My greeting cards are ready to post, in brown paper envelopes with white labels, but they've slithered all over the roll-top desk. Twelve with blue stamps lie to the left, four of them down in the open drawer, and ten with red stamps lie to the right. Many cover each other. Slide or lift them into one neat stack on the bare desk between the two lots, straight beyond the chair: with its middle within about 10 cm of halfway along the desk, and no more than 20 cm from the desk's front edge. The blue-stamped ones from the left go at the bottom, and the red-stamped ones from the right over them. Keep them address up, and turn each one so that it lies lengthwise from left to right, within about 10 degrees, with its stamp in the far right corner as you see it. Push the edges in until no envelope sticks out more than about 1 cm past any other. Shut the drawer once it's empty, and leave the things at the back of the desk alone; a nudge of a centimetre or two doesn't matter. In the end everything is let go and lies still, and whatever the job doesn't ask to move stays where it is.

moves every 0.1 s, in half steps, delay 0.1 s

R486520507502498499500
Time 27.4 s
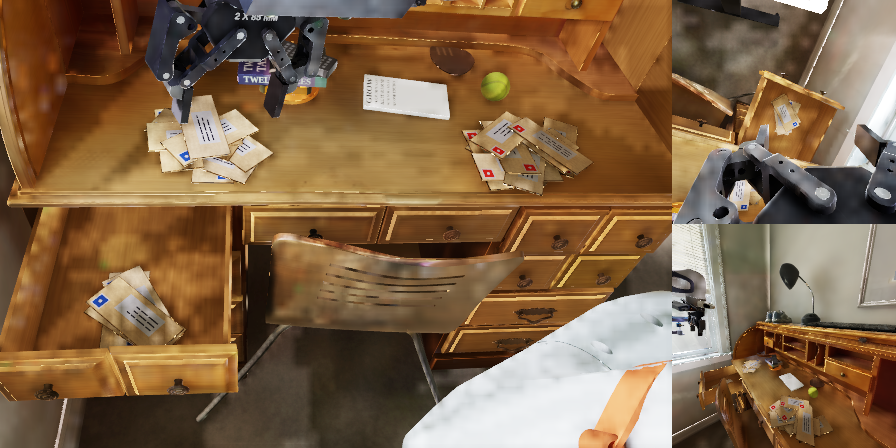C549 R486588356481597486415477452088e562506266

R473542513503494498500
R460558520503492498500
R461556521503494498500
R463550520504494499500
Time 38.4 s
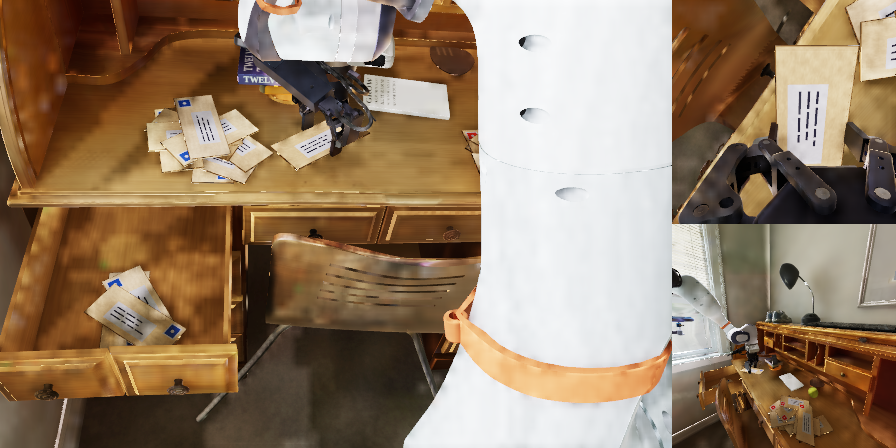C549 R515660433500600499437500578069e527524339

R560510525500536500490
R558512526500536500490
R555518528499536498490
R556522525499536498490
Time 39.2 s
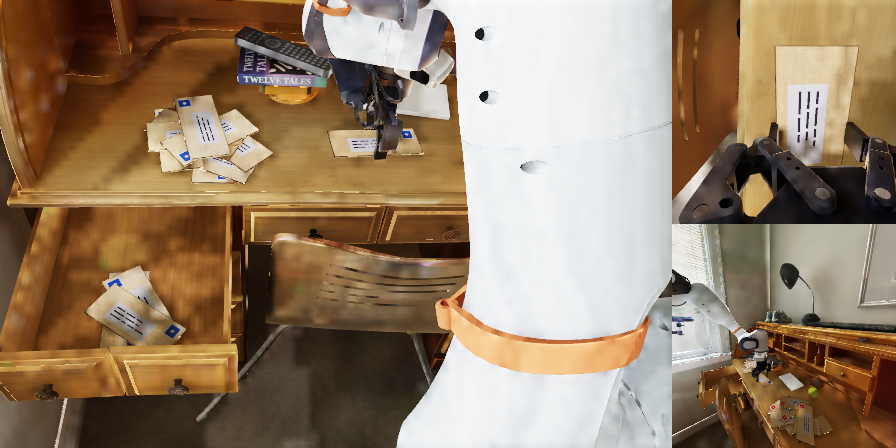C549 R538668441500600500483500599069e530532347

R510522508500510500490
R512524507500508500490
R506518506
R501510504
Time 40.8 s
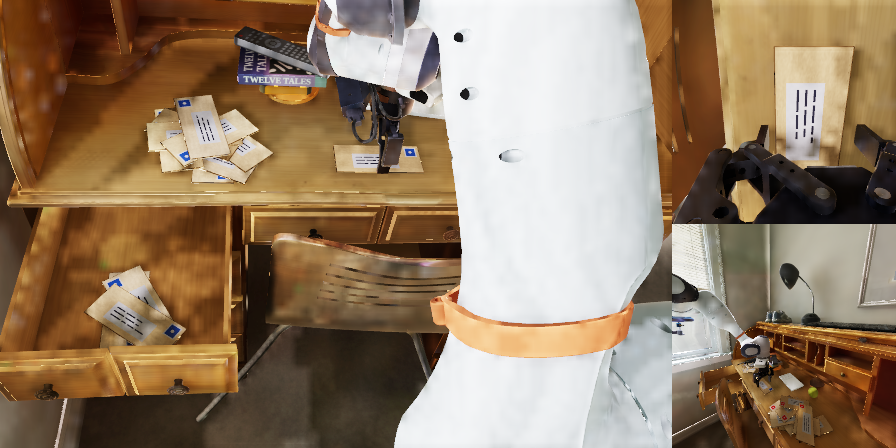C549 R541677443499600499491500600087e529537351

R498480501
R498460501
R490438492500486500500
R483434482499474498500
R469446472499468498500
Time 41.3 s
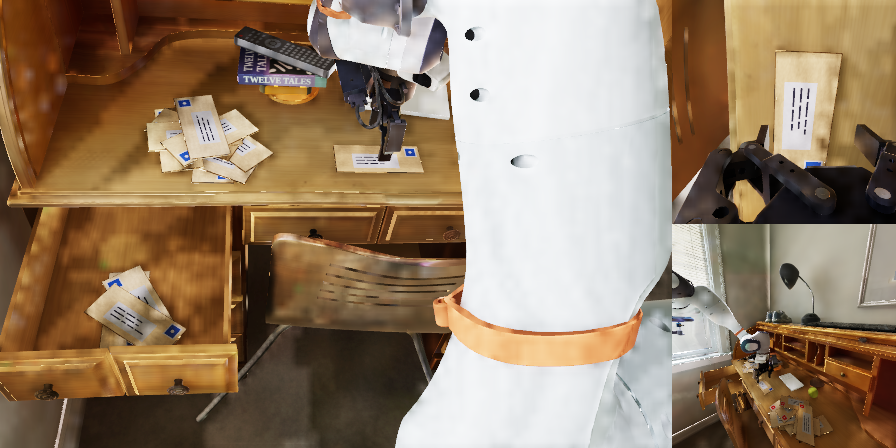C549 R539668443499600500484500599087e530533348

R463456470499466498500
R455468465500464500500
R452474460500464500500
R449484460502466499500
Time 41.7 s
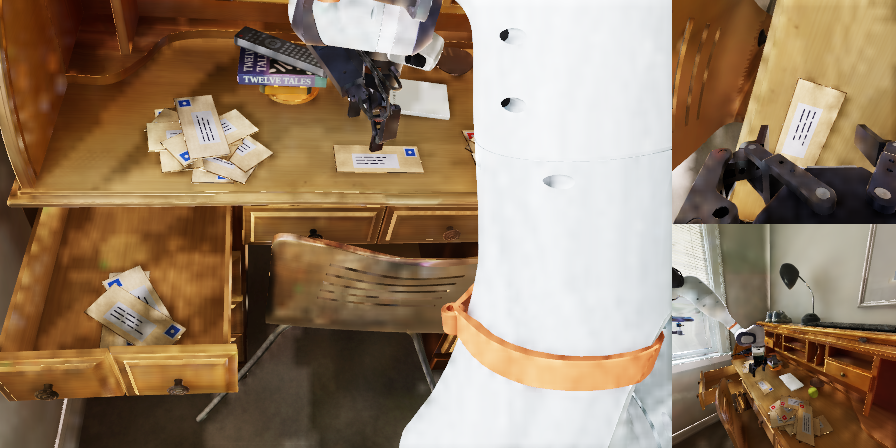C549 R530659437499600499459501591087e530526341

R447490461502466499500
R448494463502464499500
R451494463500464500500
R450498461500464500500
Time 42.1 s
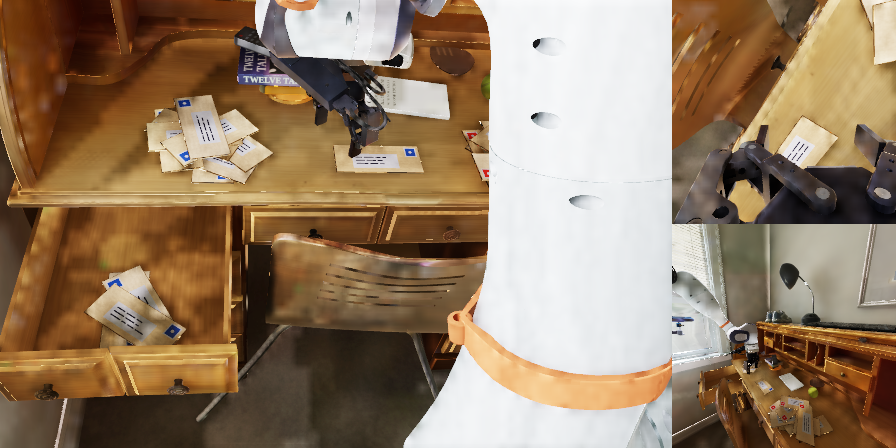C549 R519658429500600499436501577087e528521336

R447500461501464502500
R445500462503466501500
R447500461502464499500
R447500461500464500500
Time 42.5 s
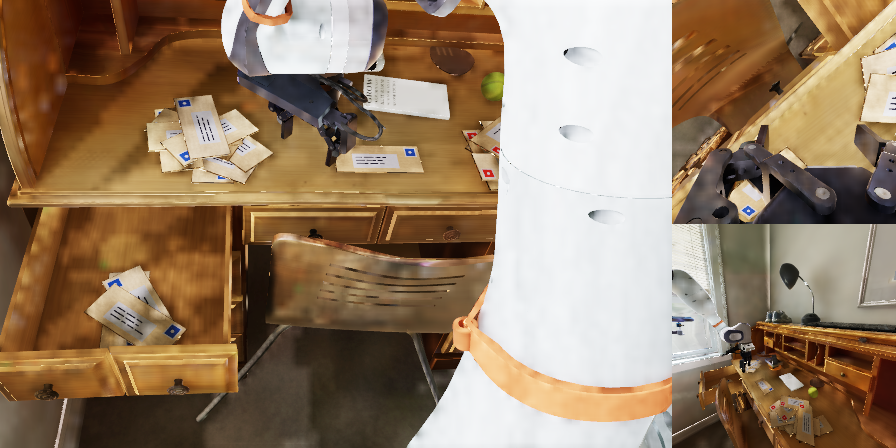C549 R507658421500600499418500557087e527519332

R448500463500466500500
R449498464500464500500
R445498462502464499500
R445500462503466501500
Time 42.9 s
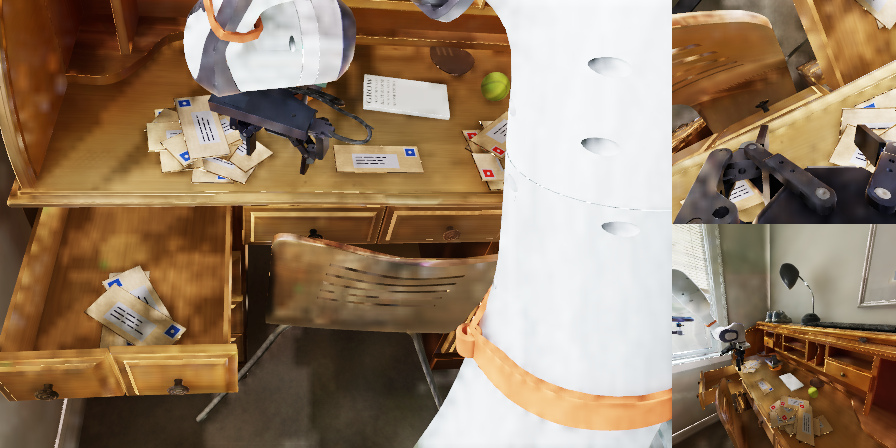C549 R493658413500600499405500530087e526518329

R451500463503464501500
R451500463500464500500
R447498464500464500500
R445500462500464500500
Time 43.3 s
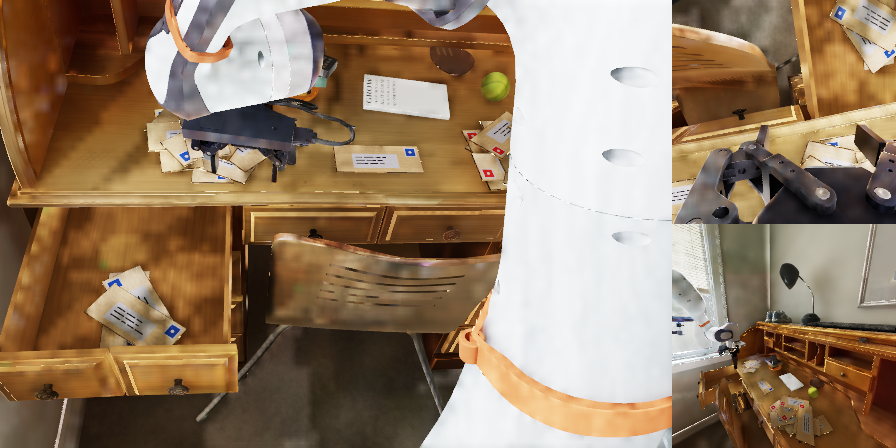C549 R482658405500600499400500503087e524517326

R447500464500466500500
R449500464502466499500
R448500465502464499500
R447500464500464500500
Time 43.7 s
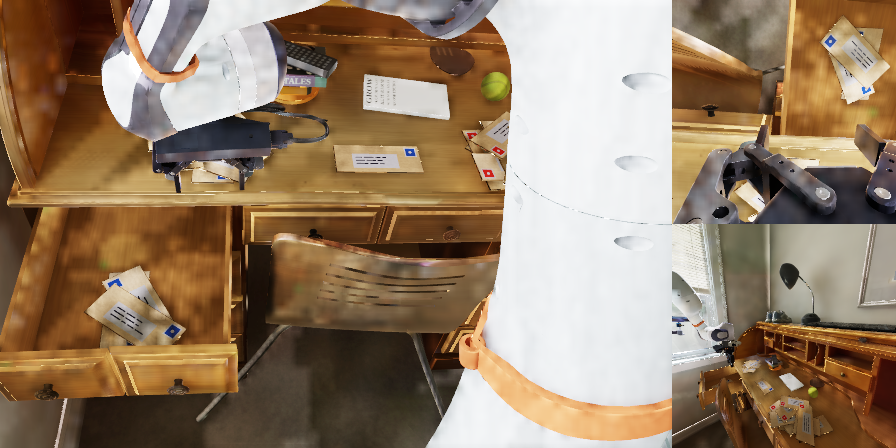C549 R471659398500600500402500480087e521517325

R448502465500464500500
R449508467500464500500
R445512465502466499500
R446518466500466500500
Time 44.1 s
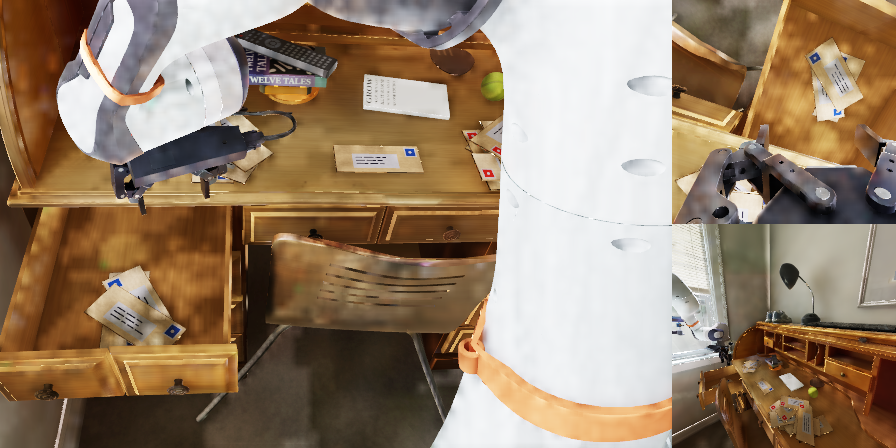C549 R460659390500600499411500454087e519518323

R448522470500464500500
R452530472500464500500
R453534474503464501500
R458544473503464501500
